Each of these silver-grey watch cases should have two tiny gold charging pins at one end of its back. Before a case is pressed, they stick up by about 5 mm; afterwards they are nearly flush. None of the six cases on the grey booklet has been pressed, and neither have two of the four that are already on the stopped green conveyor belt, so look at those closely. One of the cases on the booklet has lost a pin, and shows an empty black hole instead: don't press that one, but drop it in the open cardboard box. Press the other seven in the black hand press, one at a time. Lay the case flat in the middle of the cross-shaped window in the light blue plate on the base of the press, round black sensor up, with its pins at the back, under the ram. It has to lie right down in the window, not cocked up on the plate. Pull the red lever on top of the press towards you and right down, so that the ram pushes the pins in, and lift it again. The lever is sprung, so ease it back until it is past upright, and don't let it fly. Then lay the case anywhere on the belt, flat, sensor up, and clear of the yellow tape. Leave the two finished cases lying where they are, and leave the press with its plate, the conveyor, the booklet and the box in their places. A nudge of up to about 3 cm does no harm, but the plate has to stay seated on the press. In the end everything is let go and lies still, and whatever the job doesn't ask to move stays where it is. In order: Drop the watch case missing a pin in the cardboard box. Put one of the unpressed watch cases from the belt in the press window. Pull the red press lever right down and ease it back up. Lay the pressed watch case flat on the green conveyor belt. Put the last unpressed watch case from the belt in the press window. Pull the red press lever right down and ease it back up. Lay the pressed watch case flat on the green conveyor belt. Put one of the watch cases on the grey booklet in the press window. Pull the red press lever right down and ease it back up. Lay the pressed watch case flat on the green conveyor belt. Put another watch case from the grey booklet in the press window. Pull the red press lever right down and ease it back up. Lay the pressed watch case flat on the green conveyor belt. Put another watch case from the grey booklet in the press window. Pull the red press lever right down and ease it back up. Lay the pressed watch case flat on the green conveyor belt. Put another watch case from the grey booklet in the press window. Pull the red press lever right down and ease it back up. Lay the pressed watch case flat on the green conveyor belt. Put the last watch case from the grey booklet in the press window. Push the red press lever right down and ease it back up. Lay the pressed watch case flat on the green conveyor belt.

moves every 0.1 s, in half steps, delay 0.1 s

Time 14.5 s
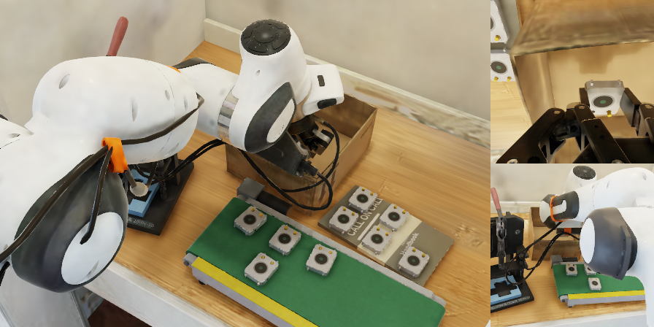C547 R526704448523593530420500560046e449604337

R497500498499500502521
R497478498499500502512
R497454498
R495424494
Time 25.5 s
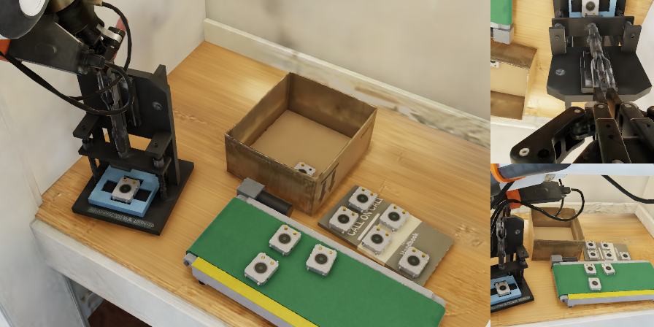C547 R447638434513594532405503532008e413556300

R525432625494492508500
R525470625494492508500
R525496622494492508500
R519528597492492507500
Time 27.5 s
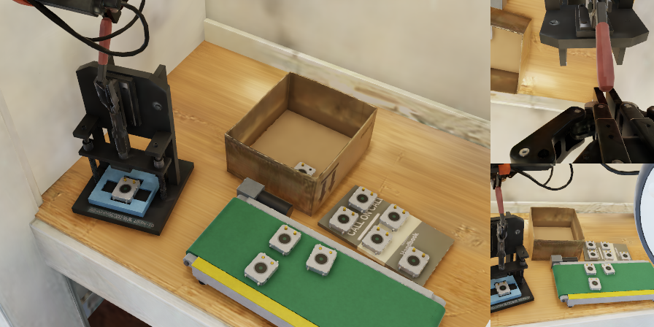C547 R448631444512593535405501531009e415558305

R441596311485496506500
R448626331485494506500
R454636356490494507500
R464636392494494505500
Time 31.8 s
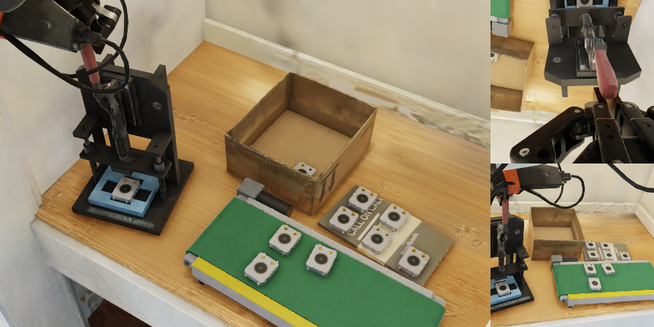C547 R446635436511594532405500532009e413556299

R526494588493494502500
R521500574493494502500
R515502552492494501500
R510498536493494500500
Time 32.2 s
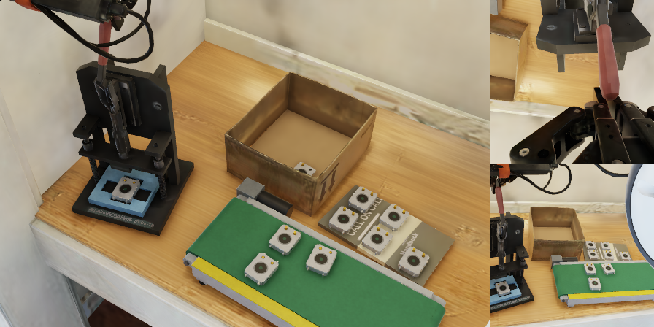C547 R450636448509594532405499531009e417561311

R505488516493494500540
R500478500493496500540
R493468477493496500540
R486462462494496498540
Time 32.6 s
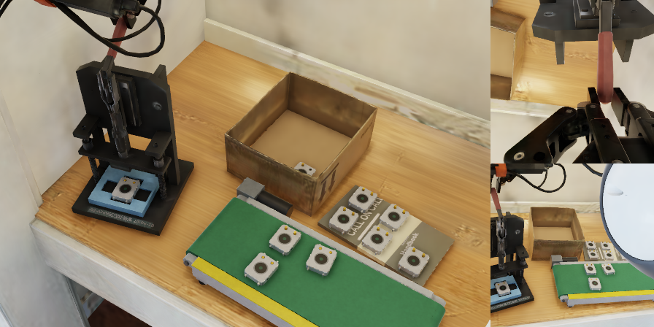C547 R451639453509595531405499531030e420564316

R477474437497496498540
R470488411497494498540
R456514370497496498533
R448534341498496499524
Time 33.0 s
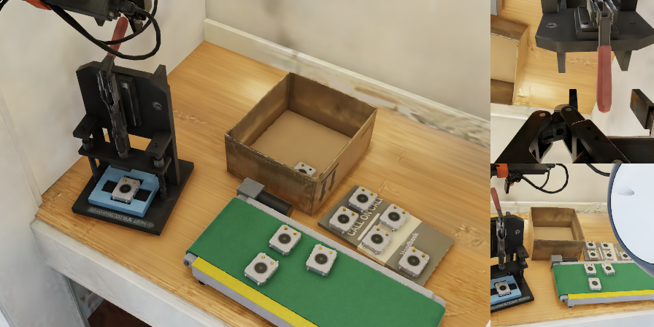C547 R450640447509595528405500531066e418562311

R446564337503496500515
R448588341504496501506
R456620373
R467644404
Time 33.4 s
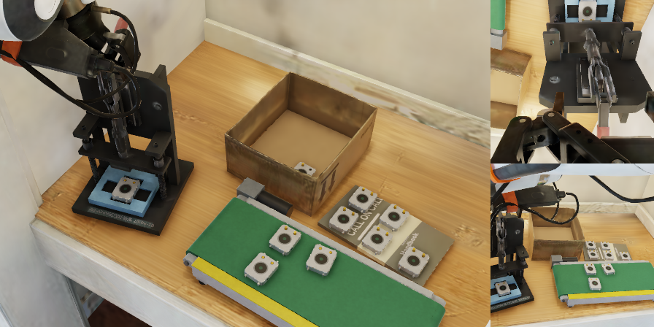C547 R444655429510596528404501529081e414557302

R479658441
R490664467
R500660493
R507654510
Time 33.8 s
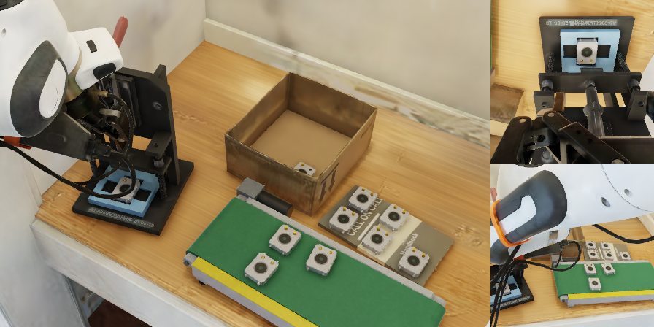C547 R441678422508596528404500529081e415558305

R514636528
R518622539
R517594546
R517572551
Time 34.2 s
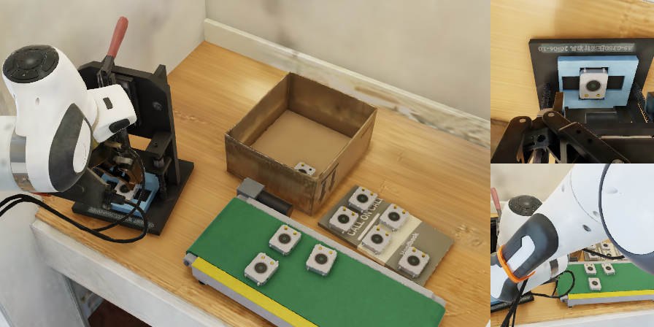C547 R442701423507596528404499529081e422566318

R513550545
R514536538
R511522529
R511512521
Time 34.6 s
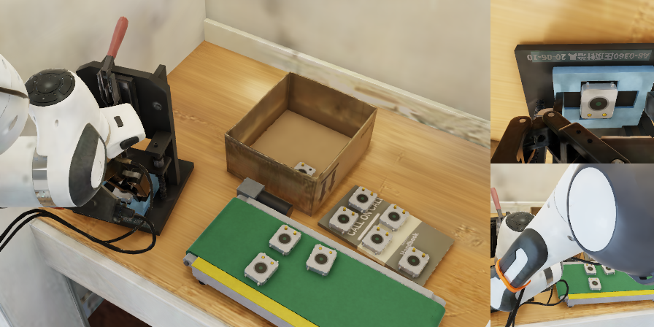C547 R442713426507596528404498529081e424574327

R511500519
R511488516
R509482515
R510478513
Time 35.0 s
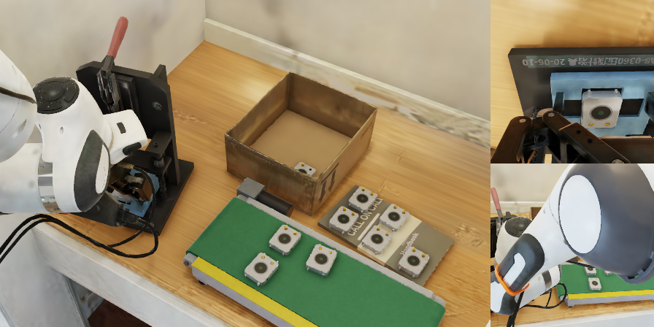C547 R442716427507596528404498529081e425576330

R509478512
R510478510
R507480508
R505484504
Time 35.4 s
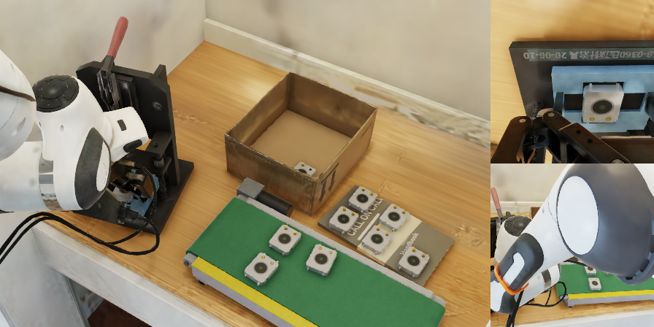C547 R443715429508595529404499529081e424576330

R501488498
R501492496
R499494494
R499498492
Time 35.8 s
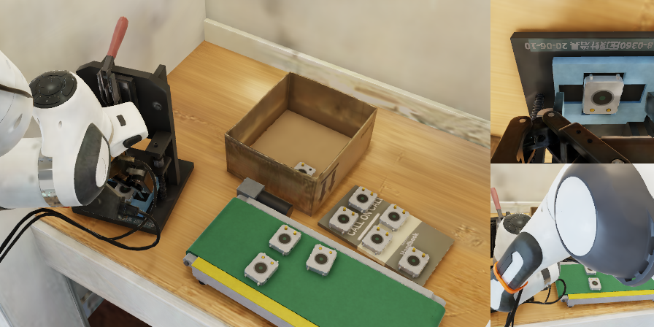C547 R444714430509595530404500529081e423576330

R499500492
R499502492
R499502492
R498500493
R499500494
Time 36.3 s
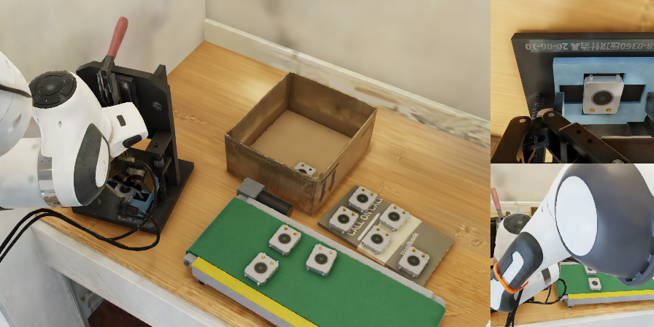C547 R444714429509595530404500529081e423576330

hold
hold
hold
hold
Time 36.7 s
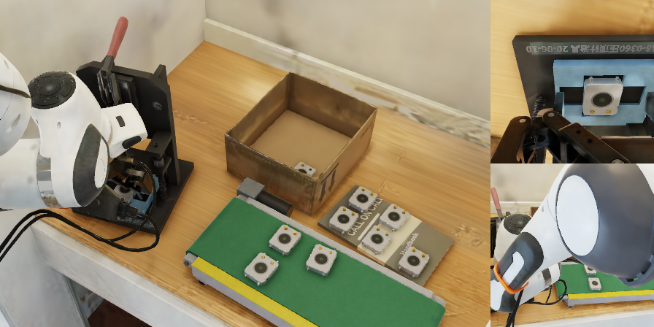C547 R444714429509595530404500529081e423576329

R502510504497500500480
R502520507497500500480
R502522507498500499460
R503520510500500500460
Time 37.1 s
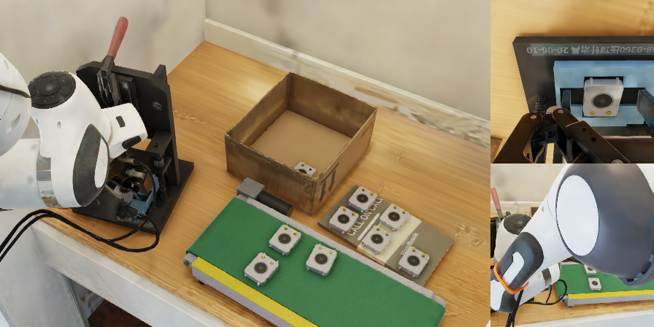C547 R444714429509595529404500529064e423576329

R503516510500500500461
R500512510500500500471
R500508510500500500480
R502506507500500500483
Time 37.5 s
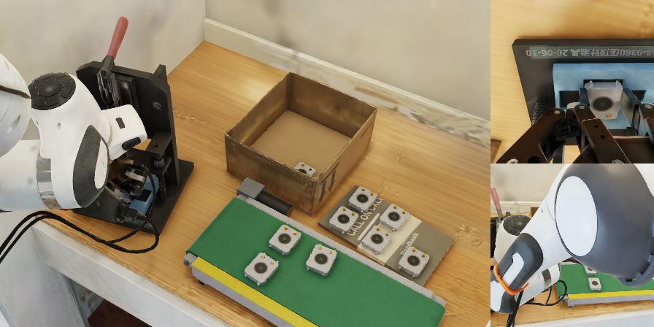C547 R443715428509595529404500529037e423575329

R500496503500500500483
R500484500500500500483
R499470482
R500460464
R509448436
R516438414499502502490
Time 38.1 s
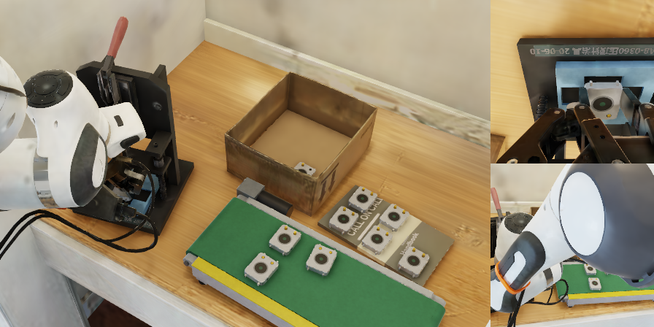C547 R444711426509595530404500529037e423572325

R547436405499506502490
R576436404499510502490
R609444410500514500490
R631450419499518502490
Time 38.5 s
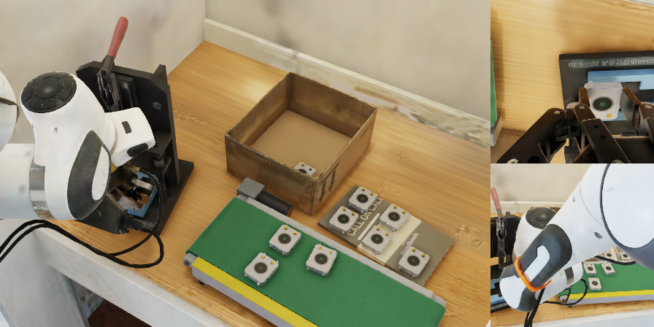C547 R455702413512595529407501536037e424565315

R642466443499518502490
R648476468500520503490
R644494500500518503490
R641506527499516504490
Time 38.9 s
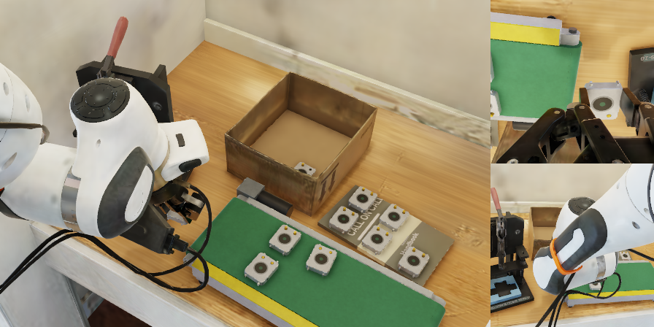C547 R475697403516595527411502546037e428563309

R623520547501514506490
R611532555501512506490
R581552552502506504490
R557566544
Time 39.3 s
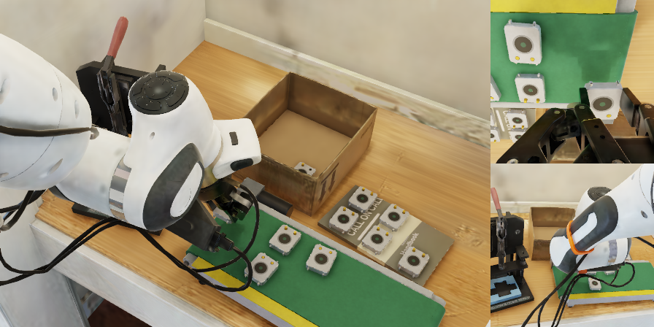C547 R493697404518595525416502553037e434566311

R532568534
R518562532
R512550530
R509540527
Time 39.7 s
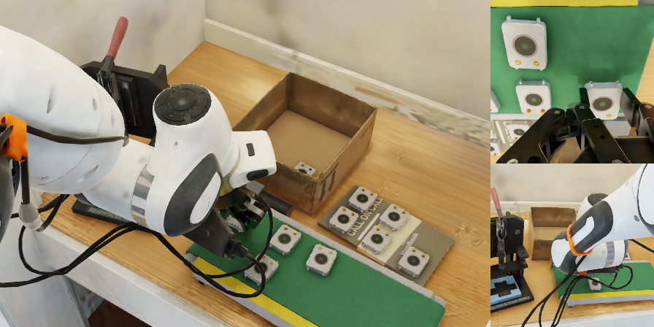C547 R496705406517596524416501555037e439571315

R511528526
R512520527
R512512527
R514510528
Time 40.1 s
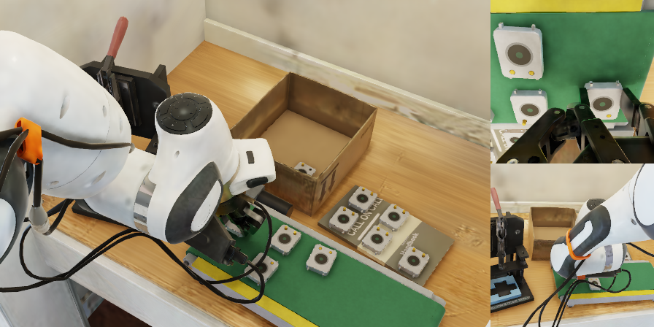C547 R496708406516596524416501555037e440573317

R512510527
R513510525
R511512521
R508510516
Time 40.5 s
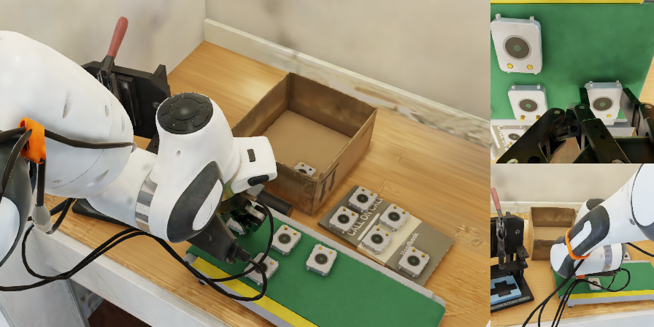C547 R497708407517595525416501554037e440573318

R504506511
R502502504
hold
hold
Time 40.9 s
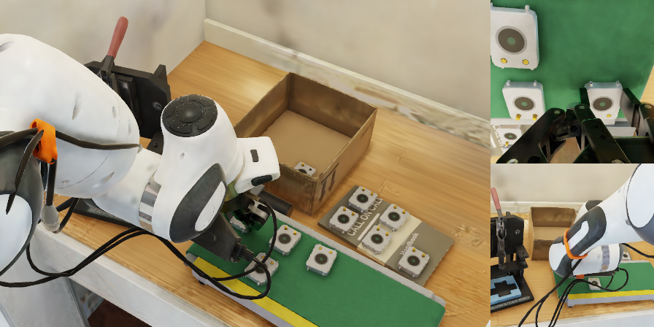C547 R498709409517595526415500553037e441575319

hold
R497498498
R497498498
R497498498
R498498496
R498498496
R498498496
R498498496499502502519
R498498496499502502519
R498496496499502502519
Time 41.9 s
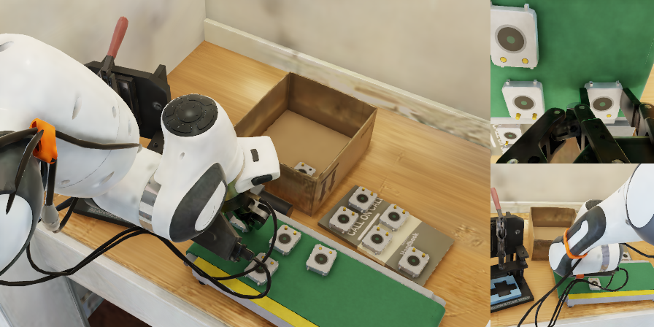C547 R498709409517595526416500553041e441575319

R498496496499502502510
R498478496
R500458497
R510444487
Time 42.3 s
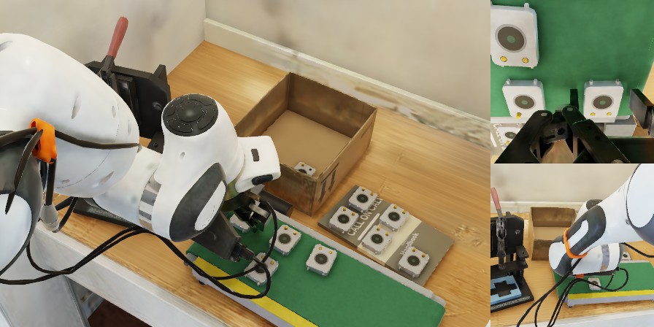C547 R498708410517595527416500554055e441574318

R520438477
R546450460497502500512
R567466443498502503512
R573488438498502503510
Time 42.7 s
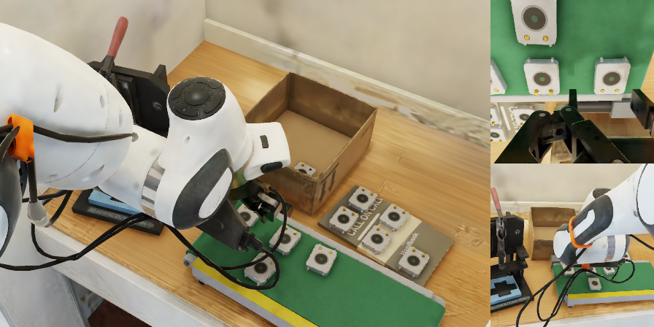C547 R505700407518595526417501556067e440571314

R572504439
R549524459
R527540478
R505552496
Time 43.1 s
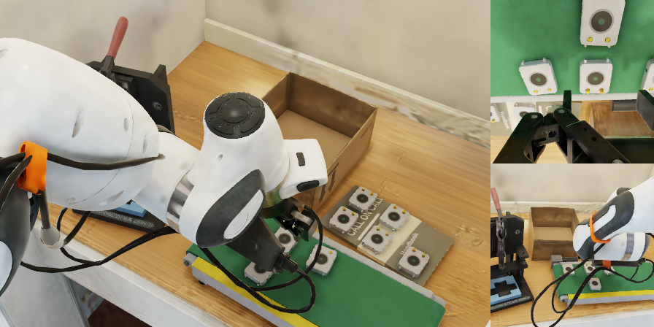C547 R515700398519595525418501557067e443571311

R498556509
R499550514
R505542516
R508528516
